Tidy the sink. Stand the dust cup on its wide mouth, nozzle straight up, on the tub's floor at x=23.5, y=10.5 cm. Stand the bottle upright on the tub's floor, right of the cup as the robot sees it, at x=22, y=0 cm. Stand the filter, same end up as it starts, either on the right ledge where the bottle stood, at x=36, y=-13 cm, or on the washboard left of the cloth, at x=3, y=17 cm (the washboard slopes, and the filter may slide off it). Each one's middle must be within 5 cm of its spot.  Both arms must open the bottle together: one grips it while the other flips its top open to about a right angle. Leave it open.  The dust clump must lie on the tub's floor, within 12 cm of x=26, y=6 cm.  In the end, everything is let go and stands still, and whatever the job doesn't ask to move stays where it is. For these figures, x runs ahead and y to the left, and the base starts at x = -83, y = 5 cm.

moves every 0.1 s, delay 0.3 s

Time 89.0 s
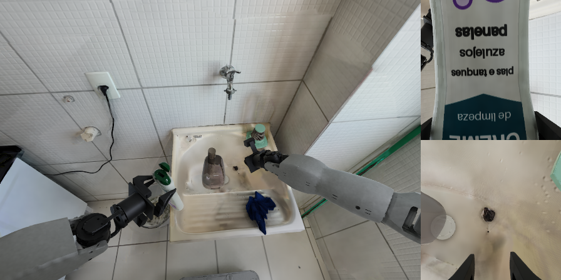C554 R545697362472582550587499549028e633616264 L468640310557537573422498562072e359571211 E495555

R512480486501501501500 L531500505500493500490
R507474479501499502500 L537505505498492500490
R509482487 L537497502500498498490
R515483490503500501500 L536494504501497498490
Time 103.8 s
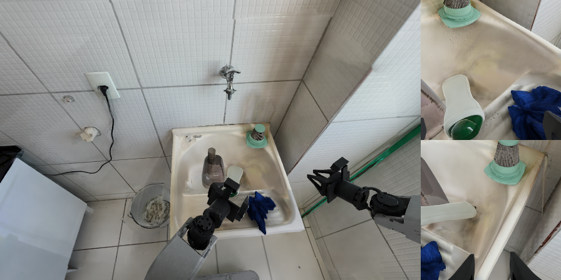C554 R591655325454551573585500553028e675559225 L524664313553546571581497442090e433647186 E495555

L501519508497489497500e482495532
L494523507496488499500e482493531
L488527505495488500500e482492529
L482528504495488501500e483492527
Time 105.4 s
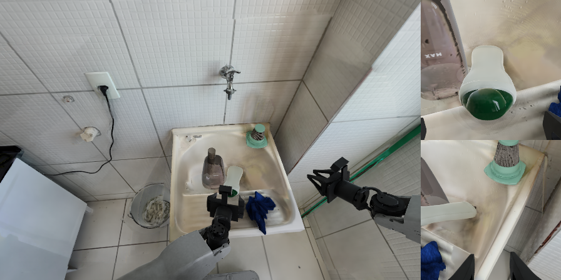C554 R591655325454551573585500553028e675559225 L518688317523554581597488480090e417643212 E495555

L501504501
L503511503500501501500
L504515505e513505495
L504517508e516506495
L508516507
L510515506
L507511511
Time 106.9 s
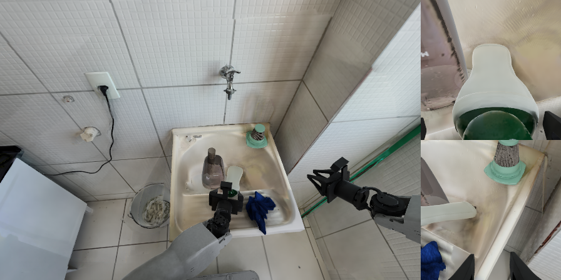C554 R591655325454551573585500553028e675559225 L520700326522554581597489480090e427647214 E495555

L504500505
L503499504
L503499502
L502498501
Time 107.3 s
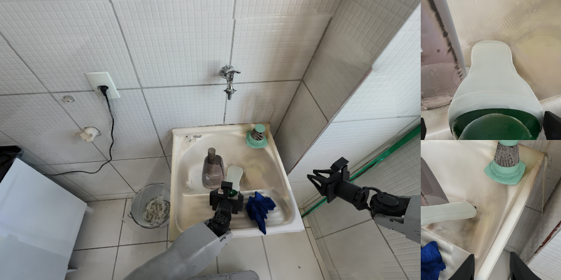C554 R591655325454551573585500553028e675559225 L521703327522555581597490480090e428647215 E495555

L502498501500501500460
L502498501500501500460
L501498501500500500460
L501497501500500500460
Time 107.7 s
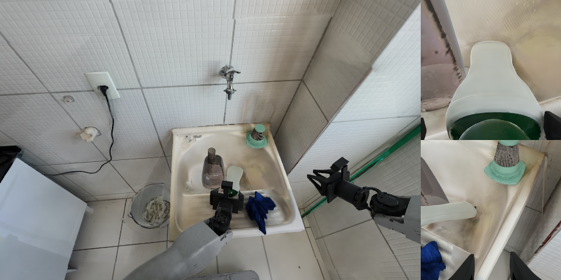C554 R591655325454551573585500553028e675559225 L521703328523555581597490480083e429647215 E495555

L501498501500500500460
L501498500500500500460
L501498500
hold
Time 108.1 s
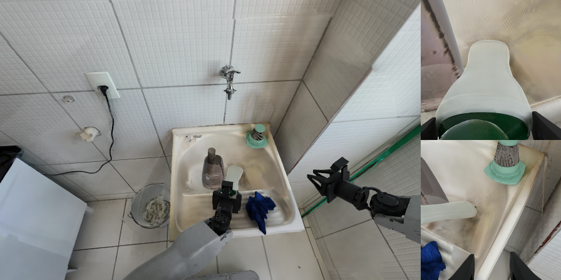C554 R591655325454551573585500553028e675559225 L522703328523555581597490479071e429647216 E495555

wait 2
L501497502499500501490
L503495503498501503490
L507491506496502505490
L509487509494502507490
L511484513493502509490
L513482515492502509490
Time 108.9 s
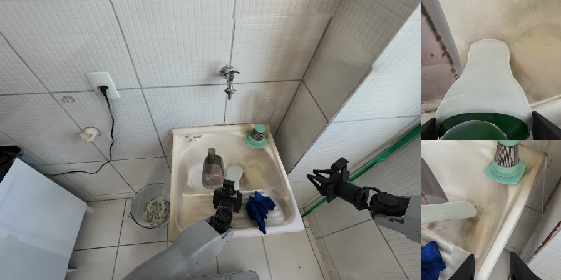C554 R591655325454551573585500553028e675559225 L522703329522557579597492479071e430647217 E495555

L513482516492502509490e526503515
L513482517491503508490e530503514
L514483517492502507490
L515484517492502507490
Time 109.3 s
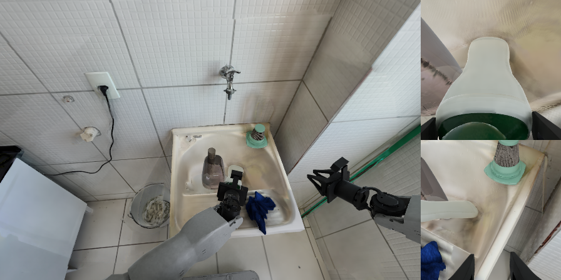C554 R591655325454551573585500553028e675559225 L526698333516568572597502476071e435648224 E495555

L514484519491502507490
L513483521490502506490
L513484520490502505490
L512485520490502505490
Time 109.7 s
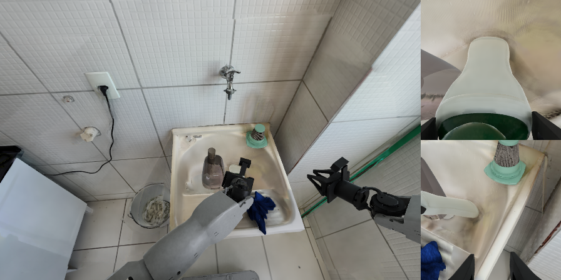C554 R591655325454551573585500553028e675559225 L531692339510578562596510472070e446648231 E495555

L511484519489503505490
L508482521488504505490
L504483521487506503490e484442566
L499483517490502504490e494445546
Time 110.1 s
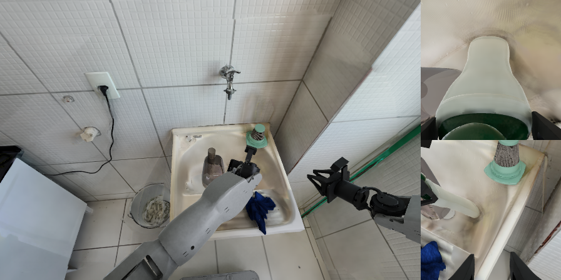C554 R591655325454551573585500553028e675559225 L535688346504587550594513469070e455645243 E495555

R501496500 L497481519488502505490e495435552
R500496500 L495481519486503505490
L494483519485504505490e489428571
R500504499 L493486518488503504490e491441560
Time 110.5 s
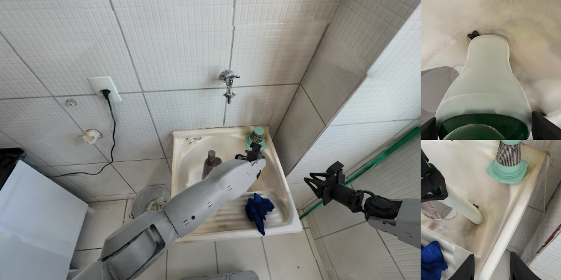C554 R591661325453551572584501554028e676564227 L540690348505592538592511462070e455638258 E495555

R500507499 L490488521488502504490e494442557
R500506499 L490489523489502503490e497441554
R500503500 L491489523490502503490e501440551
L493489522492502503490e504446543
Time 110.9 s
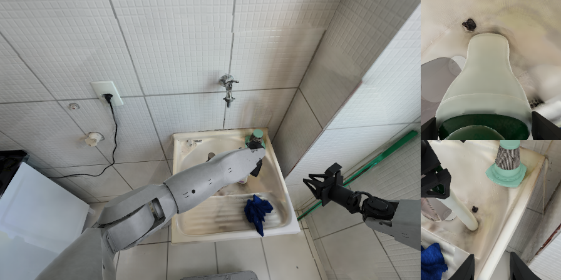C554 R591662324454551573585500553028e675565225 L541693350503597524589508456070e452626274 E495555

L495489520494502502490e507451536
L496489519495501501490e509456530
L497489516e506471518
L499489513
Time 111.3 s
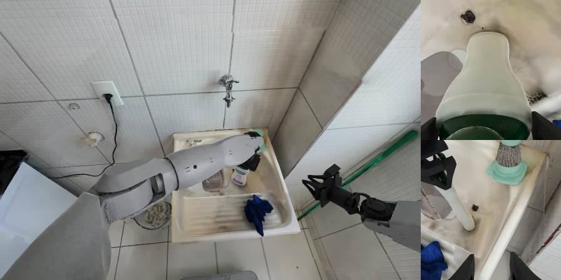C554 R591664324454551573585500553028e675566225 L539692353502599511588504452070e452610288 E495555

L500493506
L502498500
L502497500
L502496501
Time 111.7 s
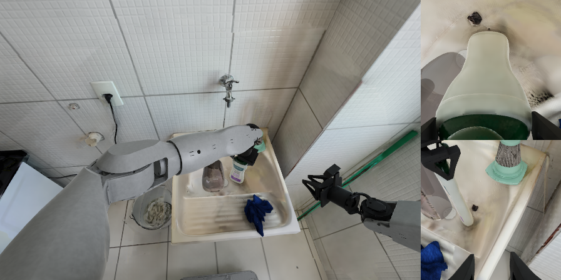C554 R591664324454551573585500553028e675566225 L537690358500600507587504452070e454601295 E495555

L502496501
L501496502
L501497502
L500497501
L500498501
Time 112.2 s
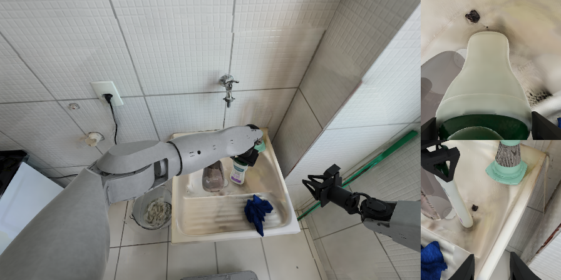C554 R591664324454551573585500553028e675566225 L538691357500600507588503452070e454601295 E495555

L500498501
L500498501
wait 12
L501499500499500501490
L502500500498500502490
L506501499496501502490
L506501500495501503490
L506496503497501502490
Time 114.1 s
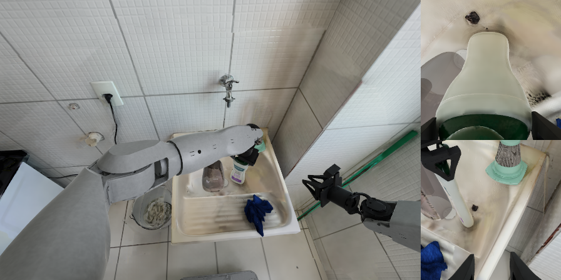C554 R591664324454551573585500553028e675566225 L538690358500600506588503452070e455600295 E495555

L505497503498501502490
L501502502
L500504501
L499504501
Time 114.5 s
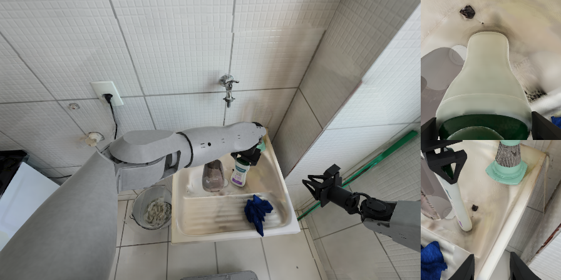C554 R591664324454551573585500553028e675566225 L541691357498600501588502452070e461594299 E495555

L497505500
L497505498
L497505497
L496506497
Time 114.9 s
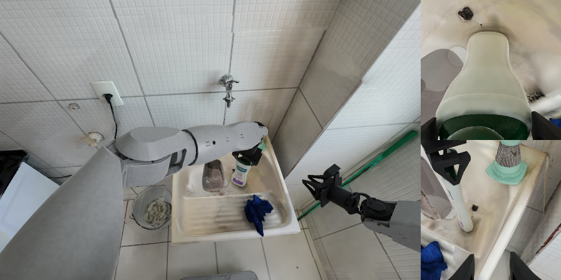C554 R591664324454551573585500553028e675566225 L542692358497600501587503451070e463592300 E495555

L497507497
L497506498
L497506498
L497507498
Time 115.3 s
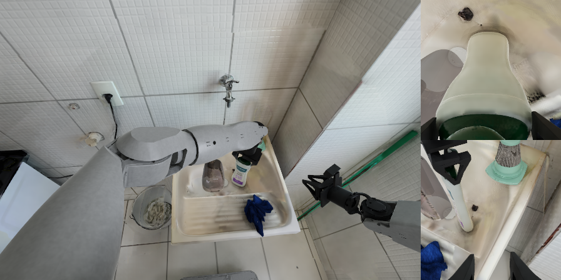C554 R591664324454551573585500553028e675566225 L542692358497600500587502451070e464592300 E495555

L500500500
L500500500
hold
L498502499
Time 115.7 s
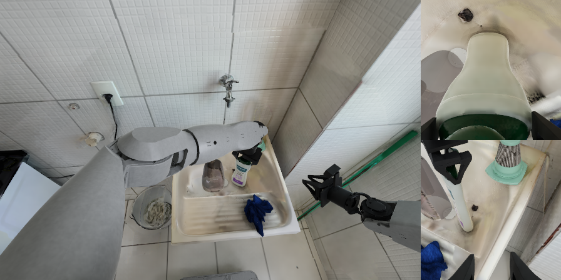C554 R591664324454551573585500553028e675566225 L542692359497600500587502451070e464592300 E495555

L498502499
L498502498
L498502498e497504498
L499501499e497504498
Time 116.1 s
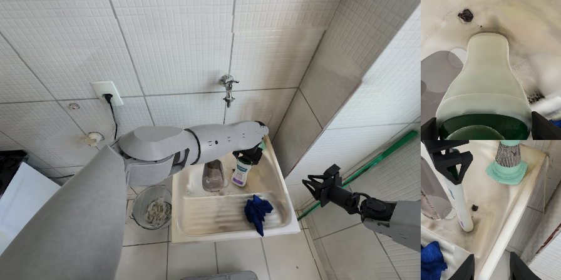C554 R591664324454551573585500553028e675566225 L542692359497600500587503451070e465592300 E495555

hold
L497500500
L496501499
L495499498500501499490
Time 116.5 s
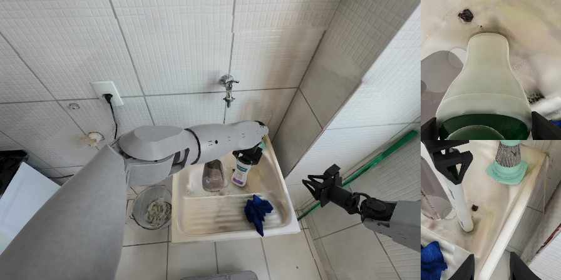C554 R591664324454551573585500553028e675566225 L542692359497600500587503451070e465592300 E495555

L494498497
L491498497e484507497
L489498498e485508496
L490498498
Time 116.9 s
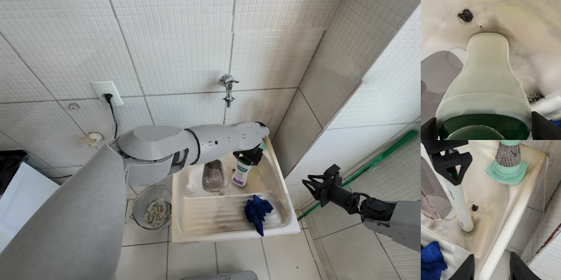C554 R591664324454551573585500553028e675566225 L542692358497600501587504450070e464591300 E495555

L491499499
L491500500
L491500500e490506497
L491500500e491507497
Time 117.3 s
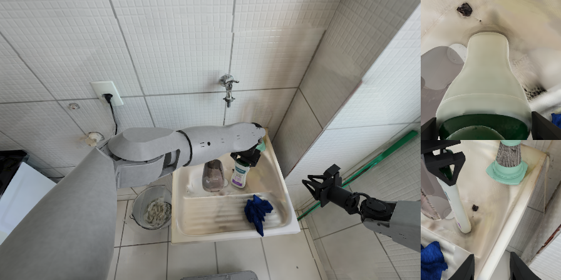C554 R591664324454551573585500553028e675566225 L540692356499600500587501450070e459593300 E495555

L491499501
L493500501
L495500501
L496500501
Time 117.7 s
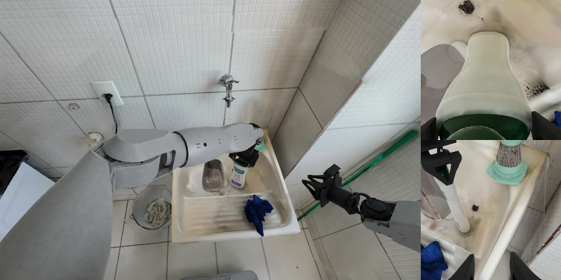C554 R591664324454551573585500553028e675566225 L538692356499600500587501451070e457593299 E495555

L496500501
L496500502
L496500502
L496500501
L497500501
L498500501
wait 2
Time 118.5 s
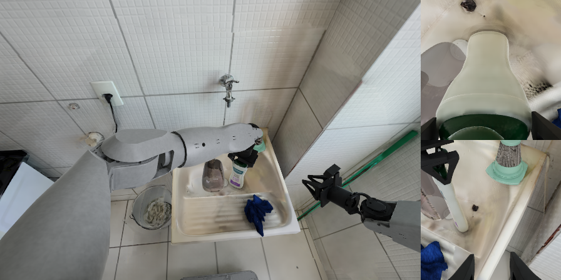C554 R591664324454551573585500553028e675566225 L537692355499600500587501450070e456593299 E495555

L503499502
L504498503
L505499502
L503501502
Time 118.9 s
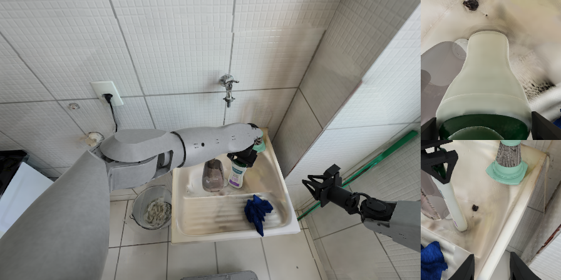C554 R591664324454551573585500553028e675566225 L536692356498600500587502450070e456593299 E495555

L502502501
L503503500
L503504500
L503505500
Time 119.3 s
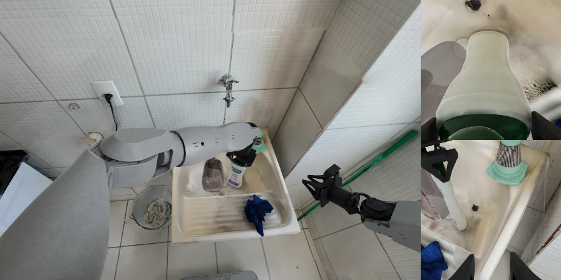C554 R591664324454551573585500553028e675566225 L535692356498600500587502451070e456593299 E495555

L503506499
L502506500
L502506500
L502506500
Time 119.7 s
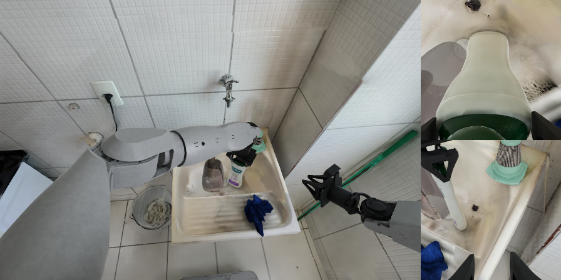C554 R591664324454551573585500553028e675566225 L535692357498600500587502450070e456593299 E495555

L502507499
L500500500
L500500500
hold
